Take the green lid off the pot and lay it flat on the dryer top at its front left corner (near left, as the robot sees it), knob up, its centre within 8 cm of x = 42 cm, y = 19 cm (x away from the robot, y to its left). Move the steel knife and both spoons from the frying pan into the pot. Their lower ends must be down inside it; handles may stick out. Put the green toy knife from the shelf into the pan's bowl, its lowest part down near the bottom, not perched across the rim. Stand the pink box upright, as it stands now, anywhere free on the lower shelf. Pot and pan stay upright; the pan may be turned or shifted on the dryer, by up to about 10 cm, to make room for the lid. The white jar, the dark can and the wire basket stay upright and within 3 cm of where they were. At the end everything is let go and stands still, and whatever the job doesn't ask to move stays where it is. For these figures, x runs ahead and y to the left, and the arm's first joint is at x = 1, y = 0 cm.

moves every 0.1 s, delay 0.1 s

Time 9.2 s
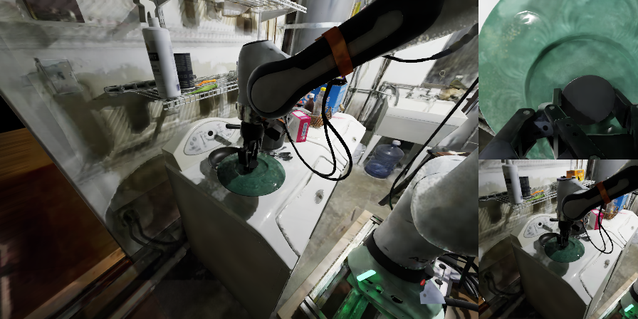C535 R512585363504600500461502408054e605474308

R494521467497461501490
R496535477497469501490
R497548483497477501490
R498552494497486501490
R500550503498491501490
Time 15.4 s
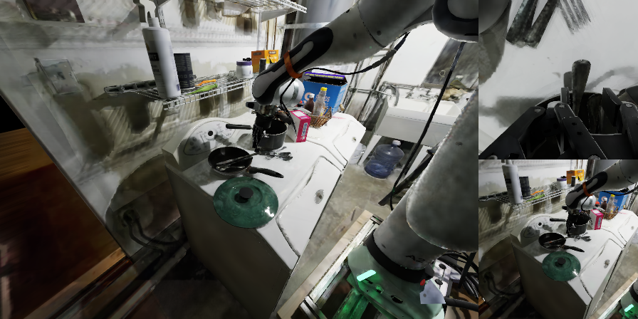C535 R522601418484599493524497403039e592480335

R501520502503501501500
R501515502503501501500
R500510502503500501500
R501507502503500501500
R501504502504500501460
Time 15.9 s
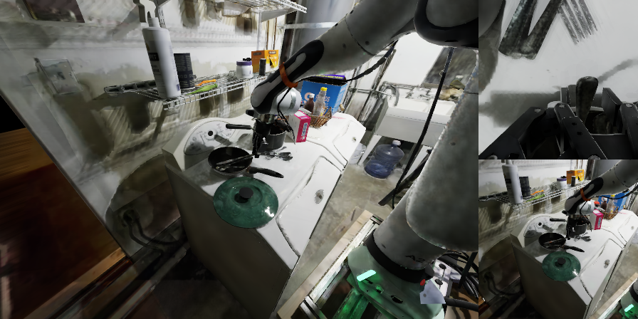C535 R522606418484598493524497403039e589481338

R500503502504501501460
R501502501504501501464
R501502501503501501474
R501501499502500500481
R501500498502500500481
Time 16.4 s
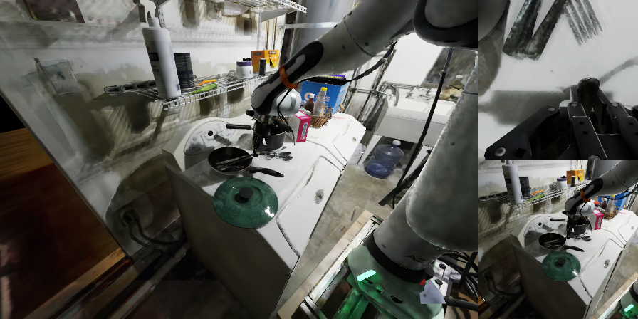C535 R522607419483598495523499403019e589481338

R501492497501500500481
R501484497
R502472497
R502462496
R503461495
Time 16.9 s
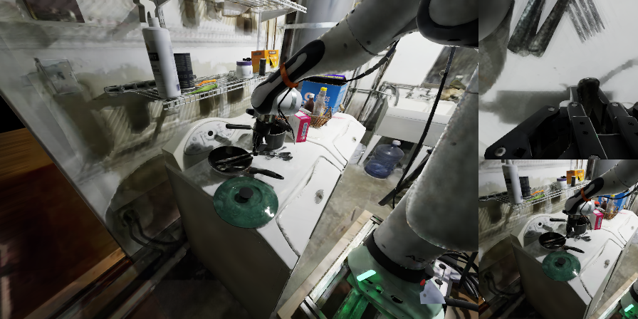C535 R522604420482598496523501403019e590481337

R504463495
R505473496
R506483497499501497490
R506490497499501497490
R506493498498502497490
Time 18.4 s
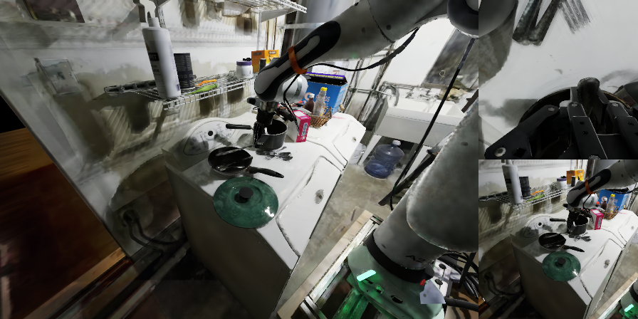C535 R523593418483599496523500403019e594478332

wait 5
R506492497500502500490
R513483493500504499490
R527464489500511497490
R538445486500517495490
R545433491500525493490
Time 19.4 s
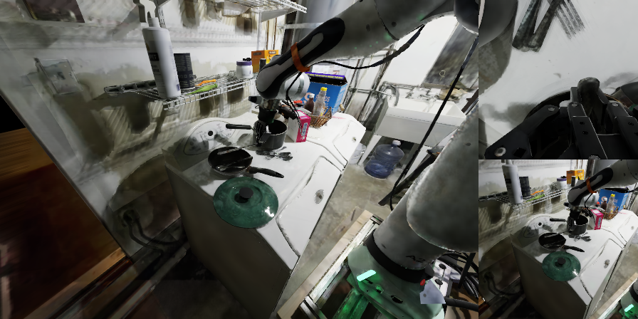C535 R527588418487599496515498401019e597477329

R547429496499532492490
R545433504499536491490
R540439512498538490490
R535446518497539489490
R532449522496539489490
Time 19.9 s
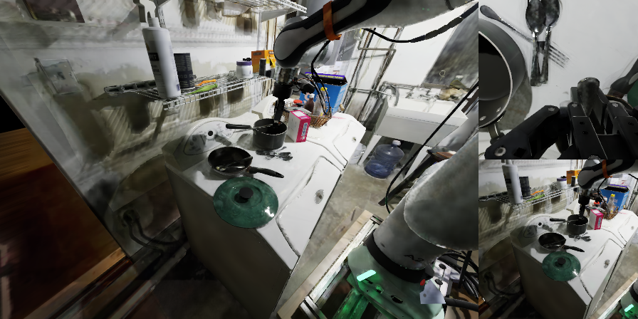C535 R542566419497600498477498403019e605475320

R529455529495538488490
R526459535493538487490
R520474548490536485490
R515487558487534484490
R506514554488525487490
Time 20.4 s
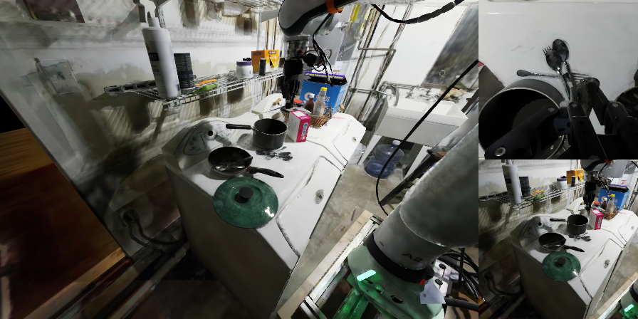C535 R556548429512598488430499428019e601477329

R499537546490516491490
R495553530494508495490
R494558517496504498490
R494556509
R494555506
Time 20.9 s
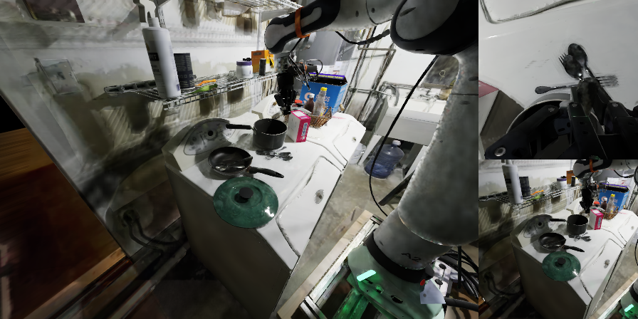C535 R557563439519595476421500438019e592484346

R496550504
R496546502502501502490
R496537502502501503490
R496529502502500503490
R496523502502500503490
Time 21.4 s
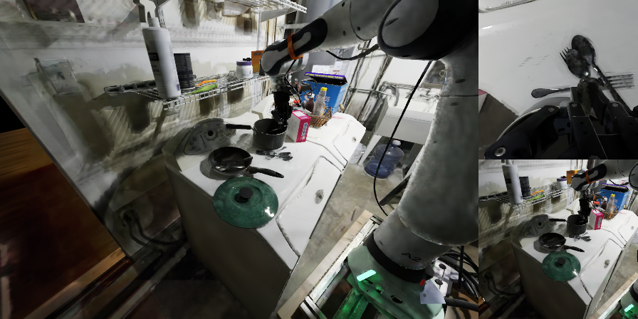C535 R557580439520595476421501439019e590486349

R496520502502500503490
R496515502502500503490
R496511502501500503490
R496507502501500503516
R496506501501500502516
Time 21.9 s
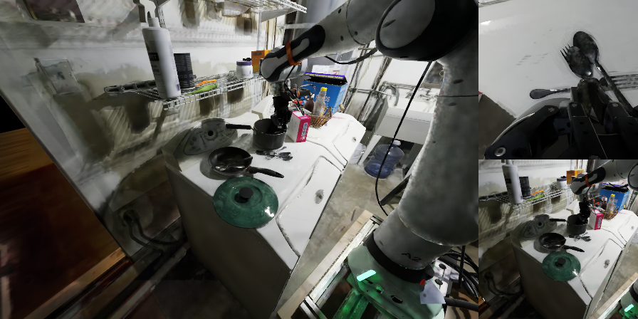C535 R557584440520595477421501439019e590487349

R496506501501500502516
R496506501501500503508
R496505501
R497504501
R497501500
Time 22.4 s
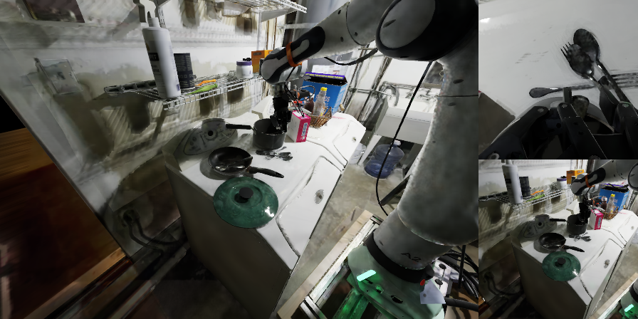C535 R557586440519596478421501439035e590487349

R497500499
R498499499
hold
hold
hold
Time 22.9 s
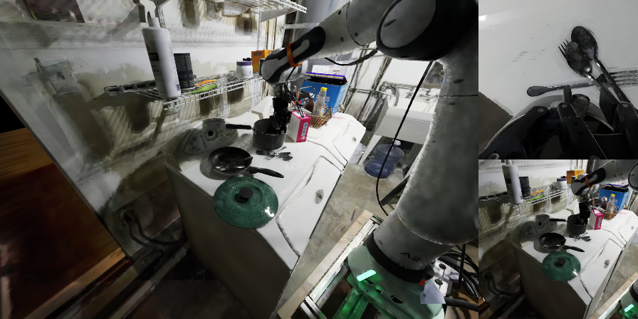C535 R556586440517596477421500439035e590487349

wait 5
R500487500
R499476501
R489465495501491502500
R479459488501482504500
R470468479502473506500
R467479472503467507500
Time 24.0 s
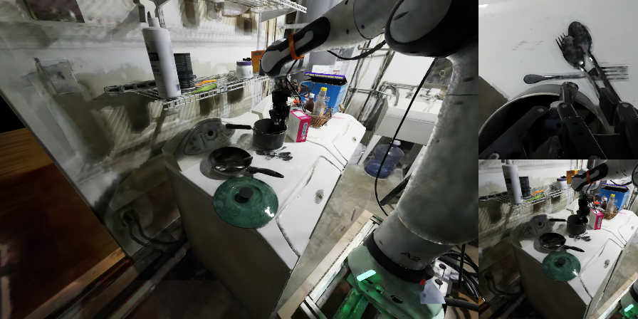C535 R550577439514597483430498428035e592484345

R467491469503464507500
R467499469505463508500
R466504469505462509500
R465505469505462509500
R461506466505462510500
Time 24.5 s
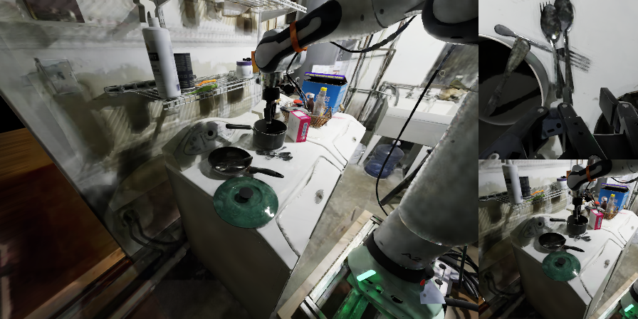C535 R535575429508599493471496404035e593480336

R456508463504462510500
R449512459503463510500
R444517456502464510500
R443521458501469509500
R445523461501473507500
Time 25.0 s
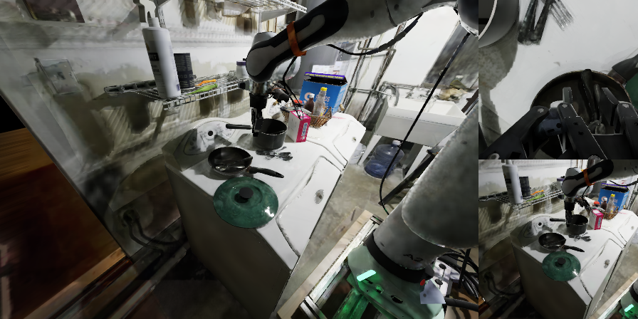C535 R518578416498600498513498401035e594478330

R458519471500480505500
R467516480500486504500
R480512491499492502500
R489509499499496501500
R493506502
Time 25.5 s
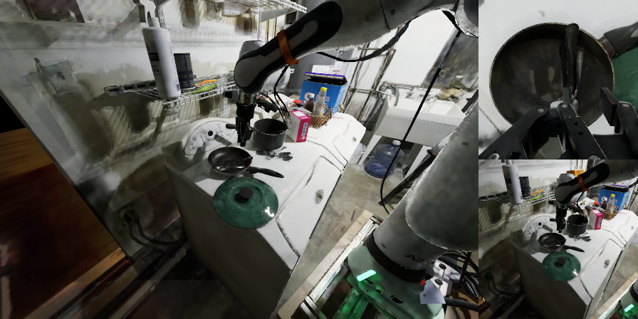C535 R505583405492600497534500406035e592478329

R494505503
R494504503
R495504503
R495502503
R496501503
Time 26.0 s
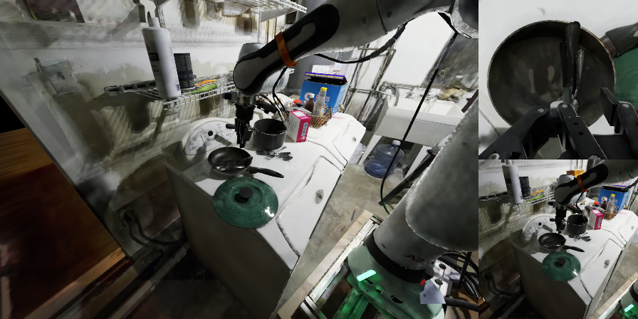C535 R504585405492600497535500406035e591479330

R497499502
hold
hold
R502499499
R502499499
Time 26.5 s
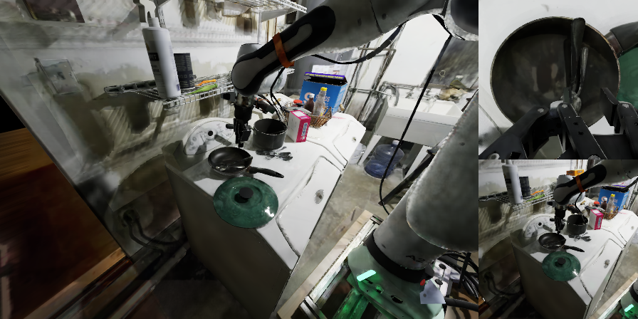C535 R503585406492600497536500407035e590479331

R502500498
R502500498
R502500498
R502500498
R502500498
R505509500
R509518502
R514536505
R516550508
R512554509
R508553507
R504540505
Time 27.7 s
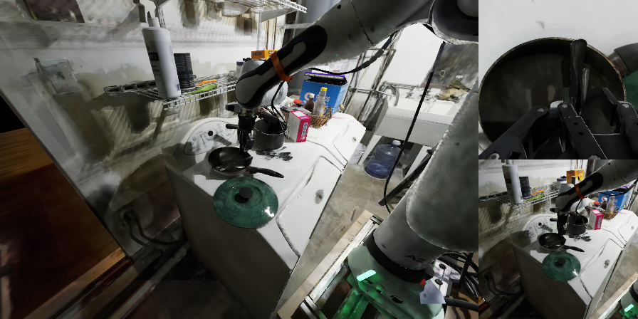C535 R507598407494600495536498407035e588480334

R501529504
R500520504502500502500
R499515504502500502500
R500510504502500502500
R500506503
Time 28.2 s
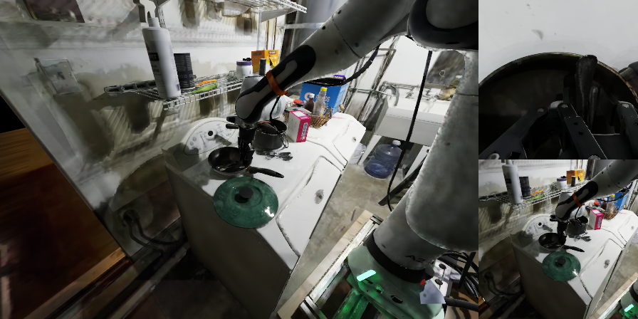C535 R508608407494600495536498407035e585483338

R500503503502500502465
R500502503502500502465
R500501503502500502469
R500501503502500502478
R501501502501500501484
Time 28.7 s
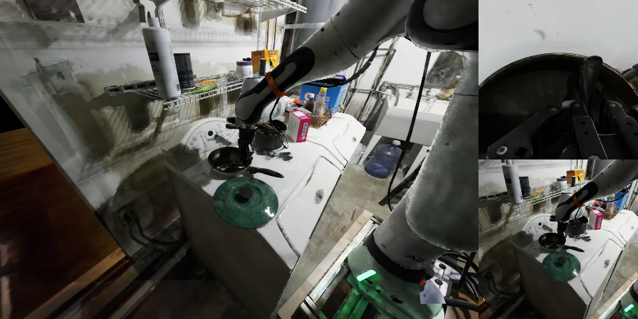C535 R508608408493600496536499407015e585483338

R501501500501500501484
R497498508501500500485
R492496516
R491482518
R489468519
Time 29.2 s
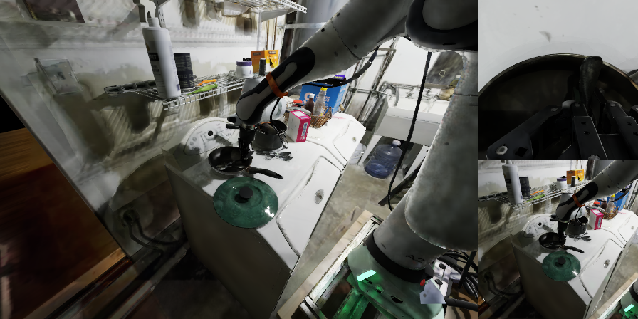C535 R507607411491600497535501406015e585483339

R491462514
R495461507
R499470502498499497490
R501479499498499497490
R502487498498499497490
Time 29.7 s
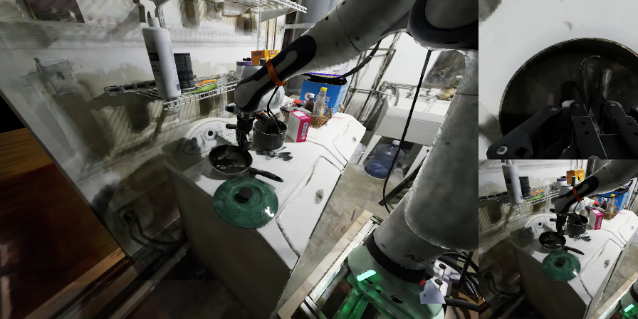C535 R504599415490599498535502406015e586483338

R502491498498499497490
R502492498498499497490
R502492498499499497490
R502492499
R502494500
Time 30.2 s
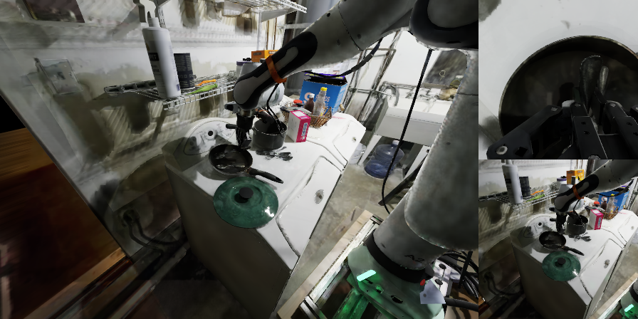C535 R504597414491600497536501407015e586482338

R502497500
hold
hold
hold
hold
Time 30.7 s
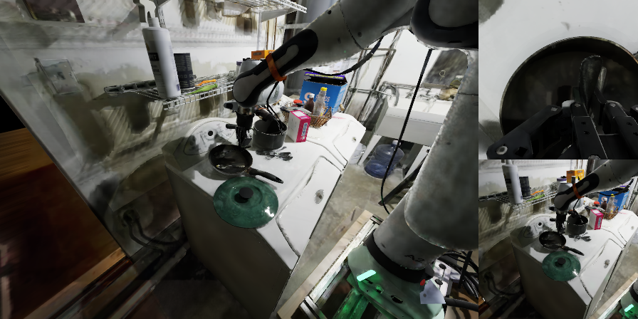C535 R505596414492600497537500407015e586482338

hold
R508491497499503501490
R517482495499505502490
R533465496499510503490
R546451495498515504490
R557445504498524501490
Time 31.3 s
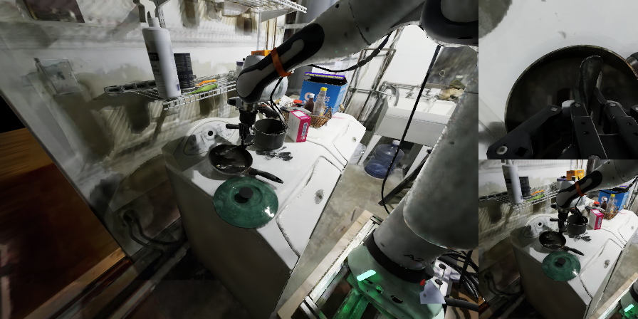C535 R510591415492600497531500405015e589481335

R562444514498531497490
R560449524498536494490
R557456533499538491490
R552460541498539489490
R549463546498539488490
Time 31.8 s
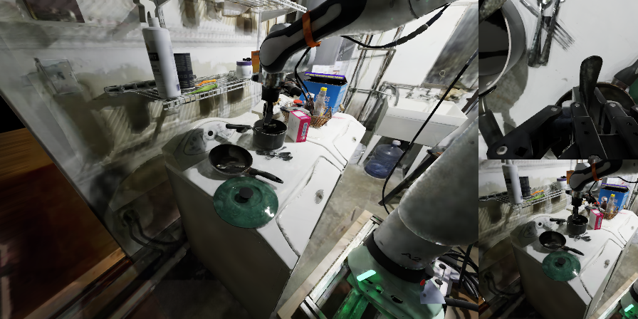C535 R533570423498600498491498400015e598477327

R546468554496538486490
R543474562494537484490
R534486571490532482490
R518498560491522486490
R510506562489518486490
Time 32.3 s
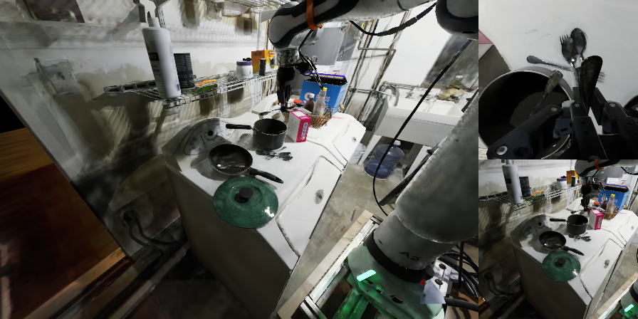C535 R555556440517598488444500417015e595482340

R503510552491513488490
R501524545492511490490
R499538540494508492490
R496552529496505495490
R494560521498502497490
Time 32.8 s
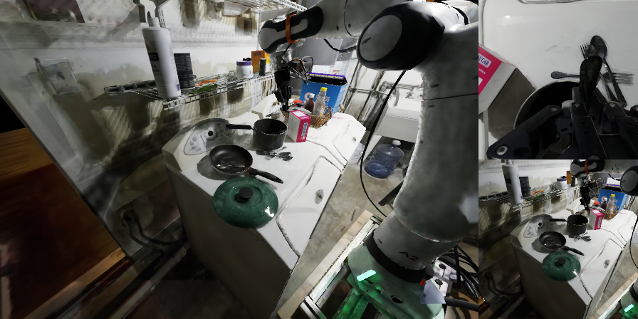C535 R559564453526593476433499426015e587494359

R493563514
R492563512
R493559508
R494555506
R495544505
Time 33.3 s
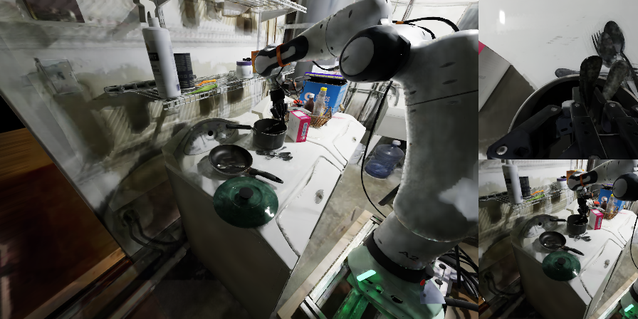C535 R559582455528592473432499427015e585500365

R495536505
R495529505
R495527504
R495523503
R495520503
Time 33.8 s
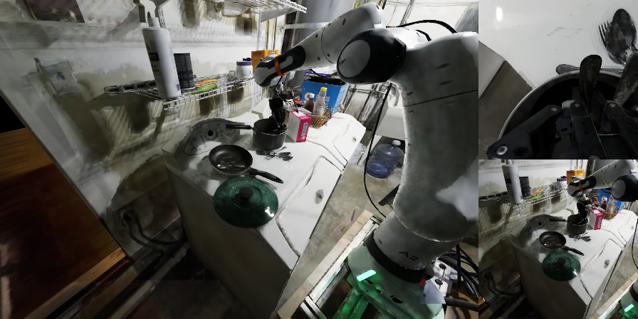C535 R558591456527593474432500427015e585501366

R495516504501499500514
R495513505501499501512
R495513505501499501512
R495513505
R495511505
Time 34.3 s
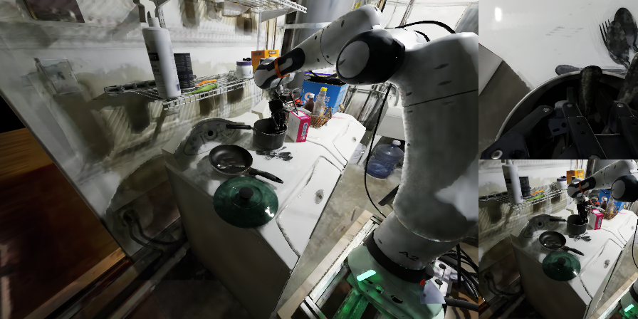C535 R558593455527592474432499427027e584501366

R496507503
R497503501
R498499500
R499497500
R499497499
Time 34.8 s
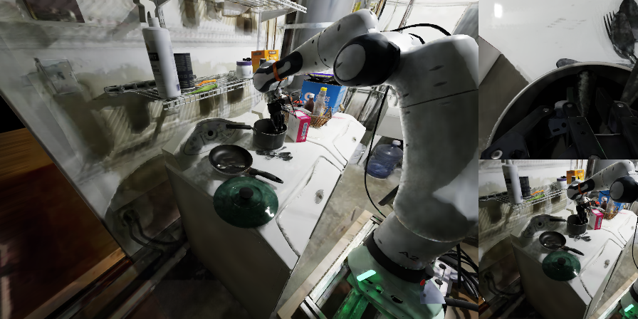C535 R557596457527593475432500426027e584502367

R499498499
R499498499
R500498499
R500498499
R500498499
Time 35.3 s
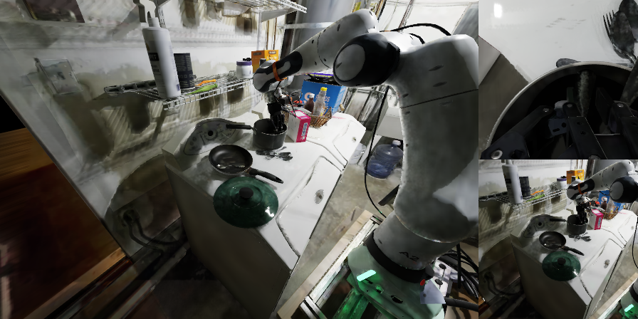C535 R557596456527593475432500426027e584502367

R500498499
hold
hold
hold
hold
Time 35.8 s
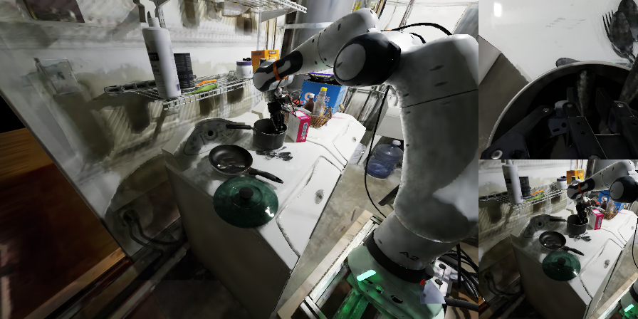C535 R557595457527593475432500426027e584502366

R500487500
R500474500
R496450498500499500500
R494430495500497501500
R475438478502487506500
R458455461504477511500
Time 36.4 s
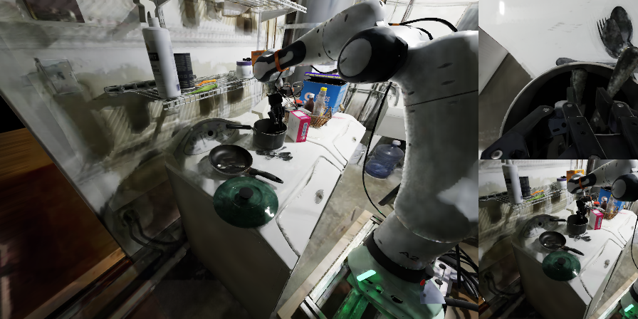C535 R556583457526594478435500424027e585499363

R445478445505469514500
R441494436507465516500
R442504431507464517500
R445507429507464517500
R447511430506467515500
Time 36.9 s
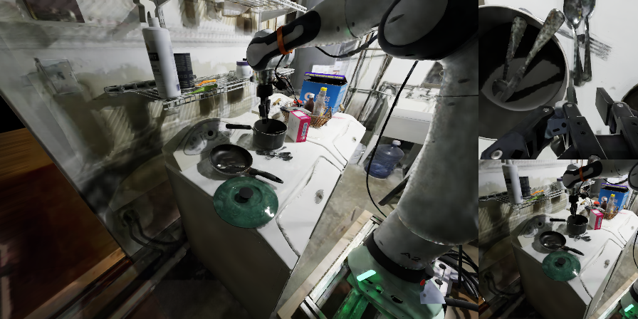C535 R529574438510599493474496404027e588485345

R447514431506469513500
R446519434504472509500
R445523436503475507500
R446525442502477505500
R447526447501479504500
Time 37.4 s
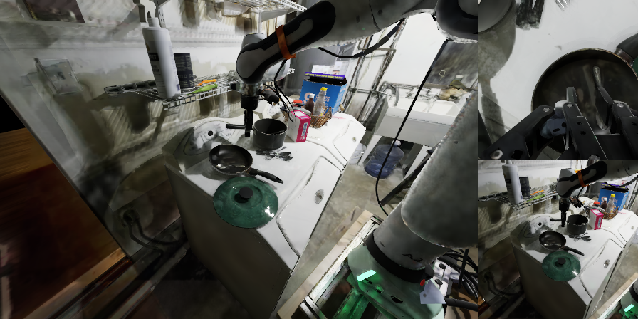C535 R507581413498600499510499400027e590480333

R458521460500484503500
R467516471500488503500
R480511487500493502500
R488508497500496502500
R493506501
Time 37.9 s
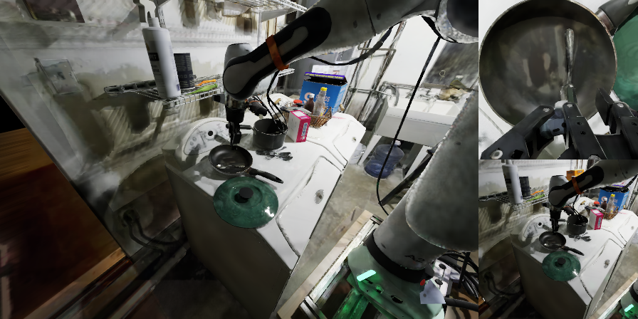C535 R496585401496600499524500403027e588480331

R494505502
R495505502
R495505502
R496504502
R496503501
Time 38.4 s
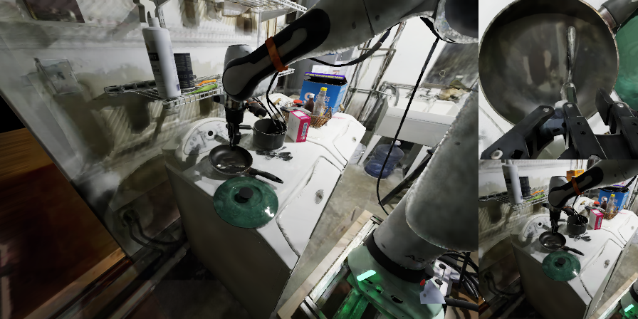C535 R496586401495600499525500403027e587480332

R497501501
R498499501
R499498502
R499498502
R499498501
